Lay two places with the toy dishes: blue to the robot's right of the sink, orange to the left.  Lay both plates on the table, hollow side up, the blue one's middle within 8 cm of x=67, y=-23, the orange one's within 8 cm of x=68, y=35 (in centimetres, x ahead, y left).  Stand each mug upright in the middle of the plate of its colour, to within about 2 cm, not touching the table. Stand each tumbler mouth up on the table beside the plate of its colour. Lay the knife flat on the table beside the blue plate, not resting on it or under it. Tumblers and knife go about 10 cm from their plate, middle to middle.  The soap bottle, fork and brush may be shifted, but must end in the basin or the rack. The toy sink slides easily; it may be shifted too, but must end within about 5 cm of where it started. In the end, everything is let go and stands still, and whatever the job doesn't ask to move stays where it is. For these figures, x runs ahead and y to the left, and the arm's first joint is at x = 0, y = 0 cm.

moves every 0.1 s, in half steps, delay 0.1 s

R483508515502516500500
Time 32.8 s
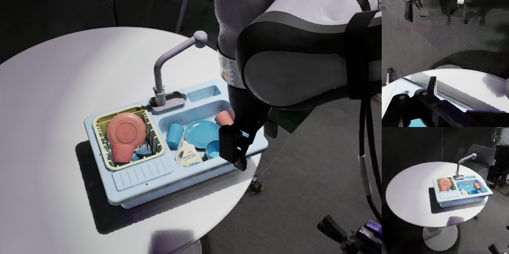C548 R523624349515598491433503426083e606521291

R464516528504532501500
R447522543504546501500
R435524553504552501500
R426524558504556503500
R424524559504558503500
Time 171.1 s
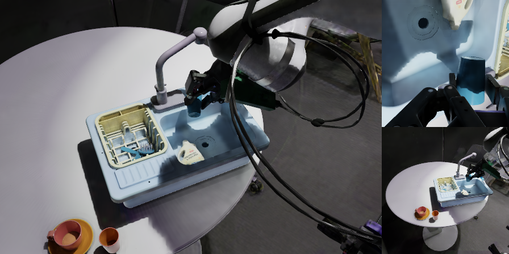C548 R497656412445583510418448476038e586536330

R565484534527478509490
R568482539527476509490
R570480541528474511490
R561482534524476511490
R565480536524474513490
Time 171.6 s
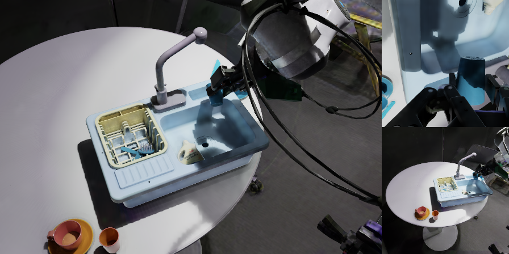C548 R510655421438577515426449456038e594535333

R568480537524474513490
R559480533522476512490
R560478537524474513490
R556478537524474513490
R552478536522476512490
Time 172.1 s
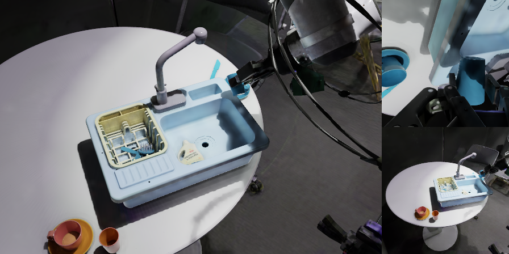C548 R523653428431570516437452438038e601535335

R533482529517484509490
R528484527513486508490
R520486526513486508490
R518488526511486508490
R517490528509488508490
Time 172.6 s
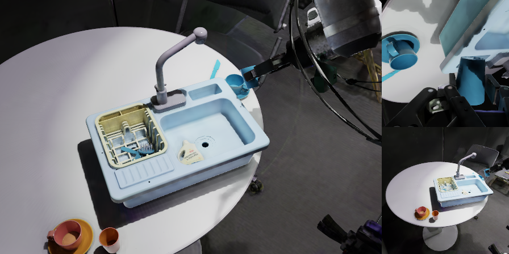C548 R531651432426565516446457428038e606535336

R516494525507490507490
R514496525507492505490
R512498523507492505490
R510498522505492505490
R511498520505492505490
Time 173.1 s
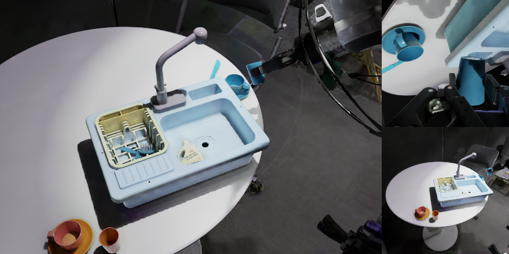C548 R535650435423562515451459423038e608535337

R507498520503494505490
R503500515502494502490
R500500512
R498500510
R499500508
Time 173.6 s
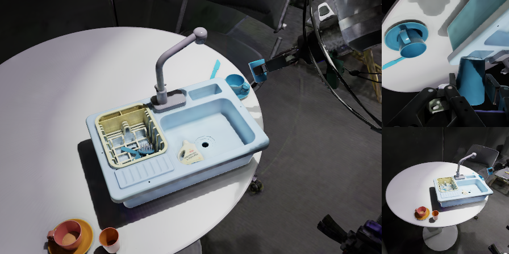C548 R536649437422561515453460421038e609536338

R499502508
R499502508
R499504506
R497504504
R496502499
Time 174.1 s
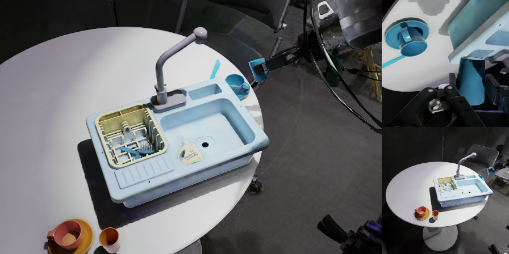C548 R537649438422560514455460420038e610536339

R496500499
R498498498
hold
hold
hold
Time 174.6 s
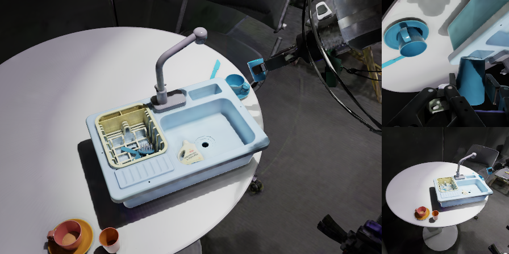C548 R536650438422561514455460420038e609537340

hold
hold
hold
hold
hold
hold
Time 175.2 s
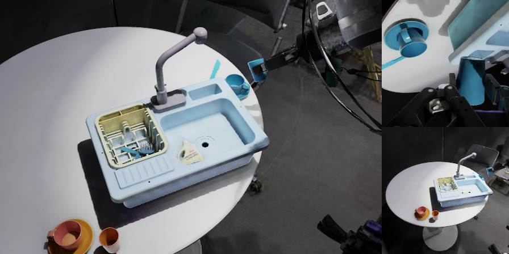C548 R536650438422561514455459421038e609537340

hold
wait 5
R499506496502498500490e500500502
R497514493503492505490e496508509
R494528491508484510490e490516521
R492544490516474515490e481530535
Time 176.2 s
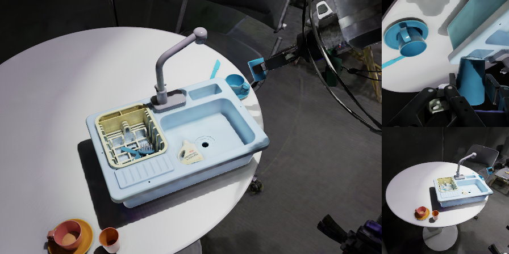C548 R536650437421560513456459420038e609537340

R489556496523468520490e475544550
R485566503532462524490e466556563
R485566516540460528490e459568570
R485564524548460529490e451574570
R488556530552462528490e445576565
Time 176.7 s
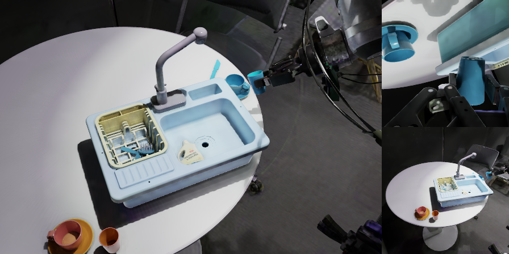C548 R536657433414550502479466408038e604542345

R490546533555466524490e443574557
R490536533553470522490e445568547
R490526531548474517490e450558538
R491522529538482513490e462548530
R491518527527488509490e475536524
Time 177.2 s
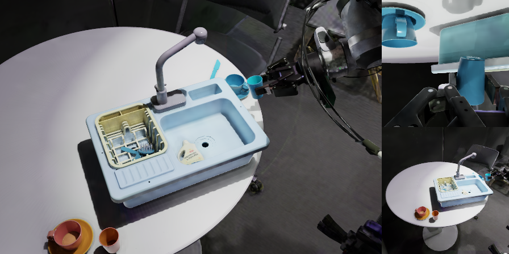C548 R536662434408539495501490400038e596550352

R492516523517494507490
R492514521513498506490
R494514519511500506490
R495516517509500506490
R496516513508500503490
